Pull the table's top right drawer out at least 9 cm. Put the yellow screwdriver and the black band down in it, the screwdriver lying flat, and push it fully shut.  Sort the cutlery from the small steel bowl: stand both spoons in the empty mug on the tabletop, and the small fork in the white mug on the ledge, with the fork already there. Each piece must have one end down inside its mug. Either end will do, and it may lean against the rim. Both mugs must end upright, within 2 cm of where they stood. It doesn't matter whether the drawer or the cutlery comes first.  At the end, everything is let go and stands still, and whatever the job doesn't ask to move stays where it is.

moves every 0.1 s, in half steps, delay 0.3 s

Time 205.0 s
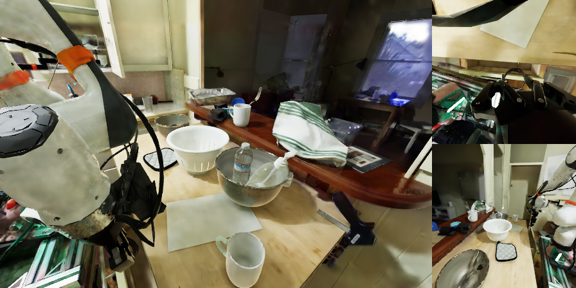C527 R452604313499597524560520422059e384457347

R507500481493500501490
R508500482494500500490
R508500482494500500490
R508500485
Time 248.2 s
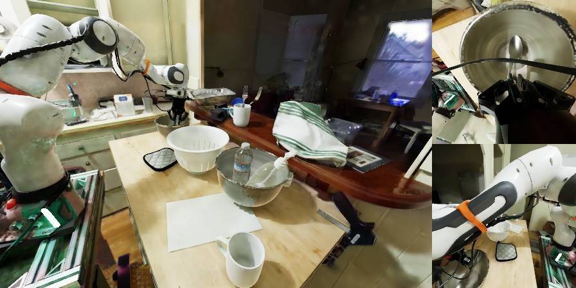C527 R445601495488595470590523537021e394494419

R501502502502500499481
R501502502500500500489
R501502502500500500490
R501502502500500500490
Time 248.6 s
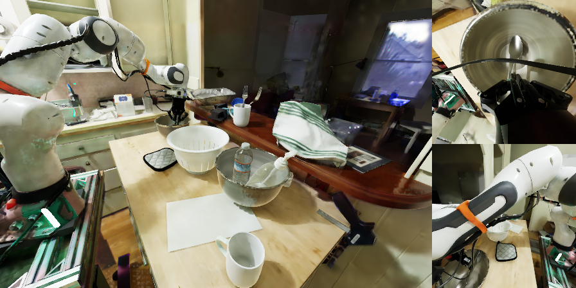C527 R445601495488595470590523537011e394494419

R501480502
R501458502
R505416493
R505380482
R519356443
R534348409
R550364369
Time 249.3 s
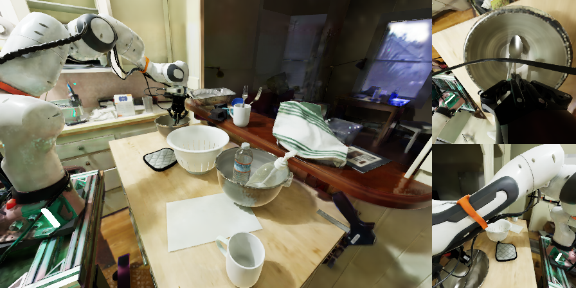C527 R445596496488595472590522537011e394491417

R554384343496496501490
R555408326496494501490
R551422319495494504490
R551434316497494503490
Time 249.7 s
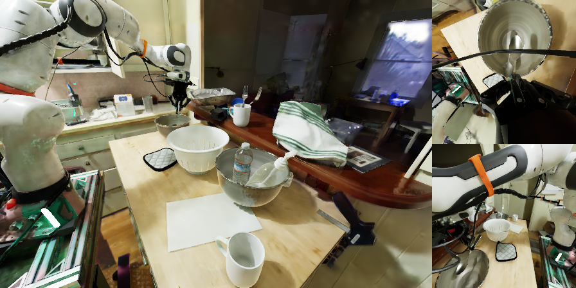C527 R452575485489596473591521535011e393481408

R554440319497494503490
R557444322498494501490
R559448325499492498490
R562452325495490494490
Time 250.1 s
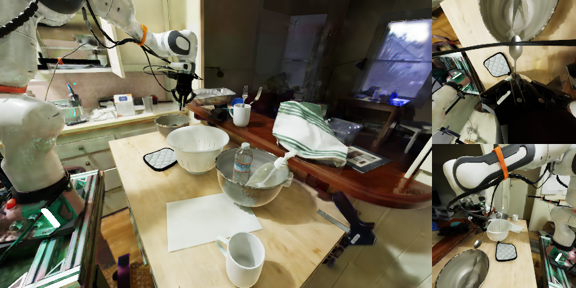C527 R462564460487595471591522535011e393469392

R565456326492488491490
R566460327487486485490
R569462330483484483490
R572466330480482480490
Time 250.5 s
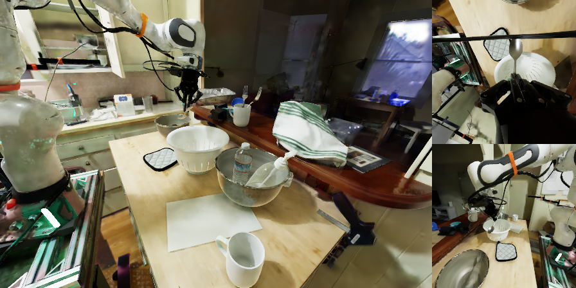C527 R472557433487594469591523535011e393462377

R573466332479482479490
R576468329477480477490
R578468328479480476490
R578470328480482477490
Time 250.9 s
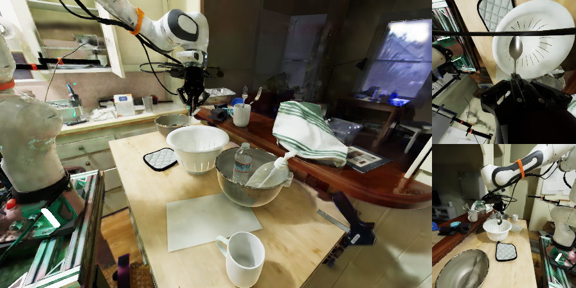C527 R482553407496592460590520537011e392459364

R578470328480482477490
R580472328480482477490
R582472330479482476490
R582474330479482476490
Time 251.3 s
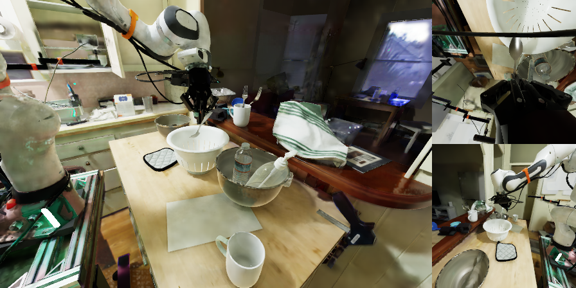C527 R493551381508586450590516542011e391458352

R583476328478482474490
R583478328478480474490
R585480327478482474490
R582484327478482474490
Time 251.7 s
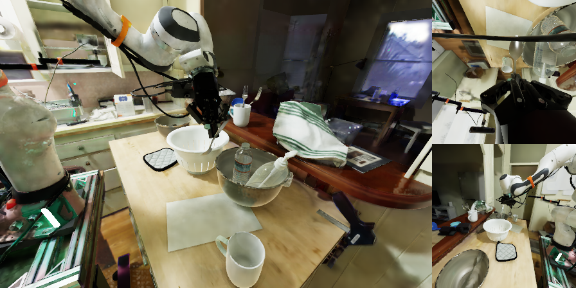C527 R504551355521579443588510546011e388458343

R585488327478484474490
R586498328478486474490
R589508329476488476490
R584520347476492481490
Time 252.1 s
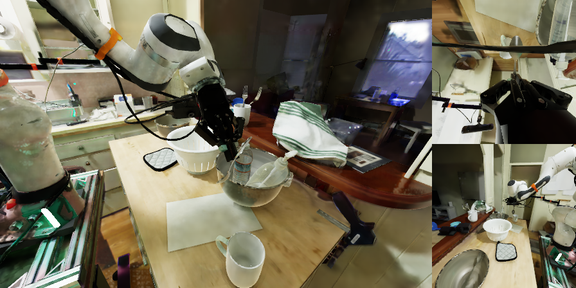C527 R515552329534571439585504553011e387458339

R581528365478496487490
R571524408476498491490
R563524445476498494490
R553510472478498496490
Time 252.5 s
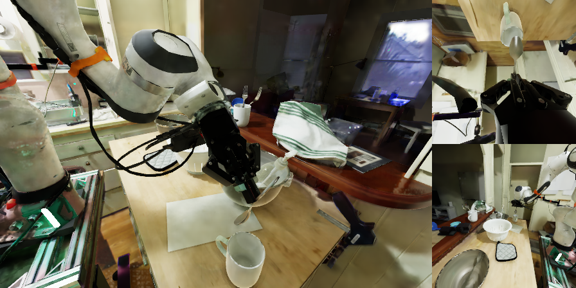C527 R523558305545566440582496557011e392459342

R545496482479496497490
R539480481483496496490
R537472481486496496490
R534470484486496496490
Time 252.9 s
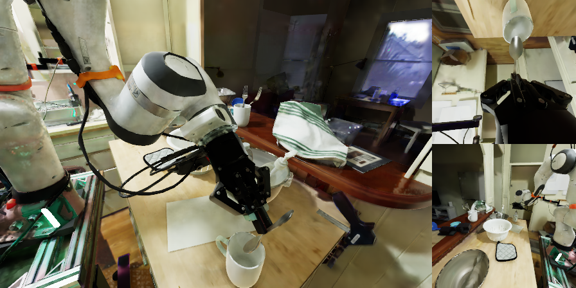C527 R526565298545564437582497556011e403461355

R531470484489496496490
R525476486490496498490
R519486491493498498490
R510496496
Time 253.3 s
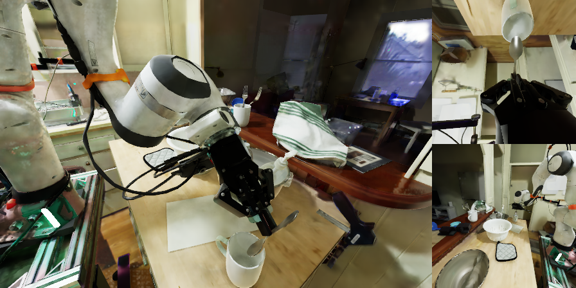C527 R528565298546561436582498557011e406462358

R504502502
hold
hold
hold
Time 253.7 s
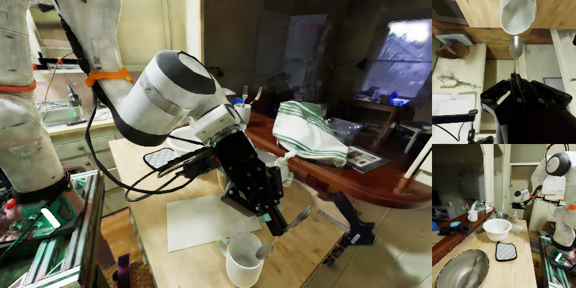C527 R531562296547558434582500558011e407463359

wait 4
R491510505503500503490
R484520509
R479548516505500503490
R474574522
R473592524
R474602522
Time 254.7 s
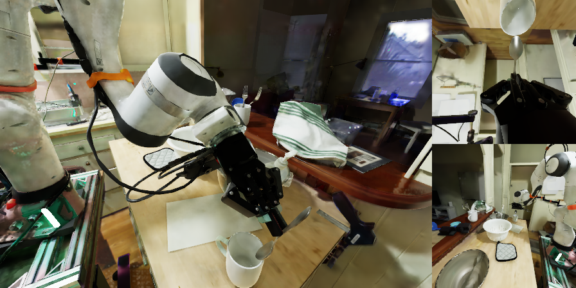C527 R531563296547559434581500558011e408464361

R479598521
R482594519
R486576512
R488562508
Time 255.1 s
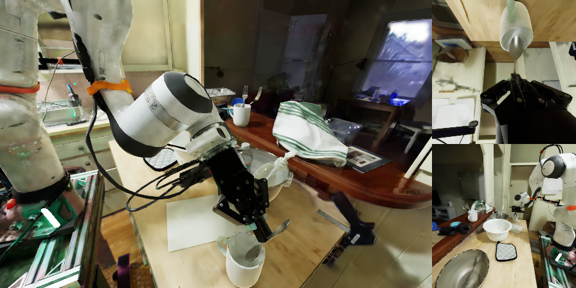C527 R527575301547561436581498559011e412466364

R493544504
R496532501
R502518499
R503508497
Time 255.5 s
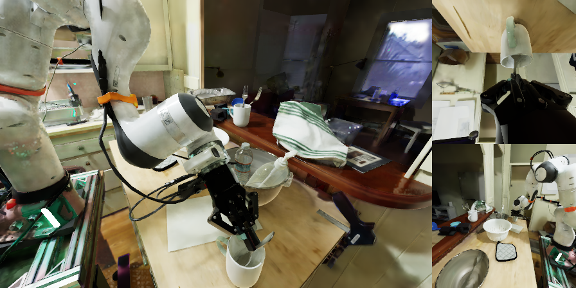C527 R525586304546561436581499558011e418471371

R505502496
R505500496
R505500496
R505500496
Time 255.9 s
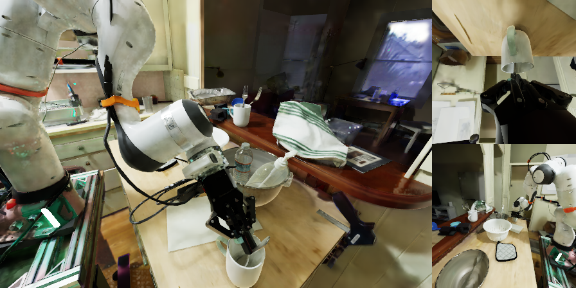C527 R524589304546561435582500558011e420473373

R503502497
hold
hold
R501500502500500500524
R501498502500500500524
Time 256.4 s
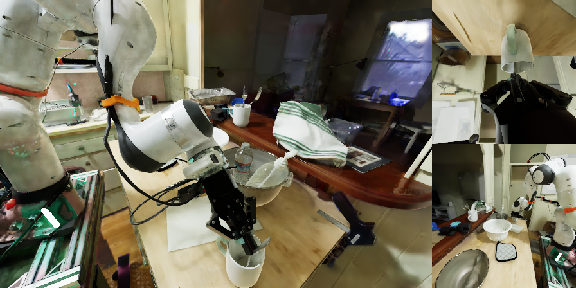C527 R525589304546561435582500558011e420473373

R501498502500500500523
R498500501500500500515
R497500500500500500506
hold
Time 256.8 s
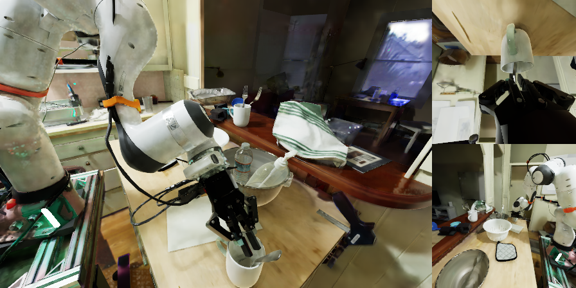C527 R525589304546560435582500558024e420473373

hold
hold
hold
hold
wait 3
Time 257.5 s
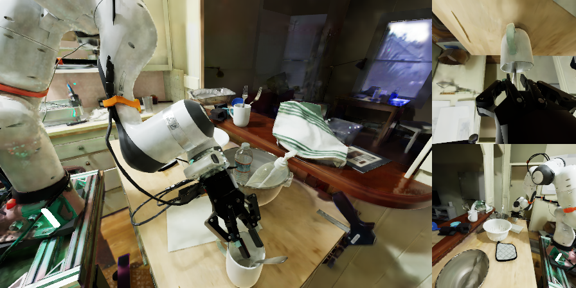C527 R525589304547560435581500558035e420473373

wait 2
R488490513
R478480527
R464442547
R452406564
R436388594
R435422581508500506500
R418438601514500509500
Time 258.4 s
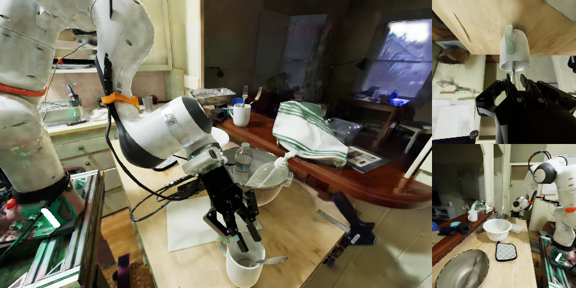C527 R524585307548558434581500558035e416470372

R407454622513500512500
R401454651513500512500
R397462673513500512500
R397466676511500512500
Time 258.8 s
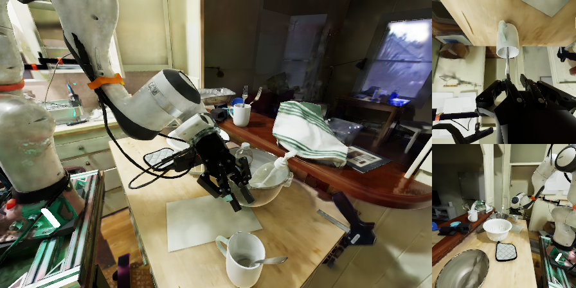C527 R520570319549554432581499558035e399460356

R397476671506500510500
R399482666502500511500
R402488664503504513500
R403490662508506515500
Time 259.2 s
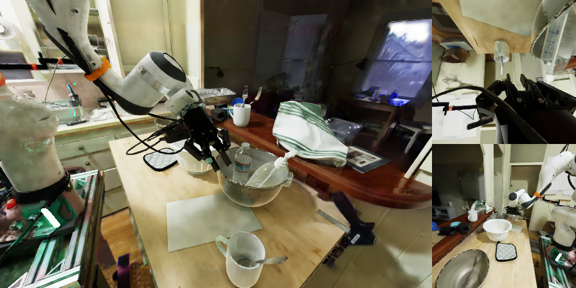C527 R508563345550558435581496559035e389459339

R409492663518510521500
R414492663527512527500
R419494665533514532500
R420494666536514535500
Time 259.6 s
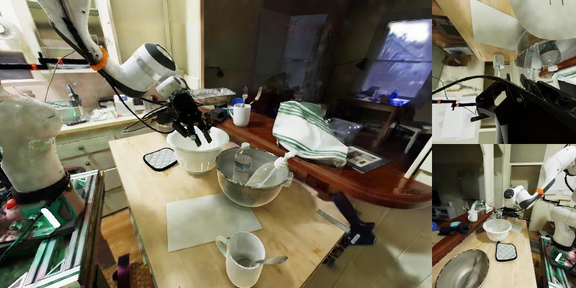C527 R495561372548563438580497559035e388458341

R420496669537512536500
R421500673539512538500
R422506678542510535500
R425510681543508534500
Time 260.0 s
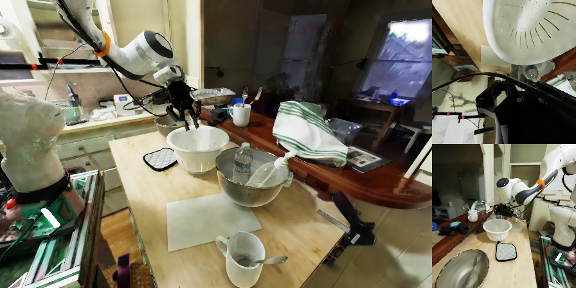C527 R482560397536579450584495554035e389458345

R426514682542508532500
R424516684542508532500
R426518685543508531500
R427522684545508530500
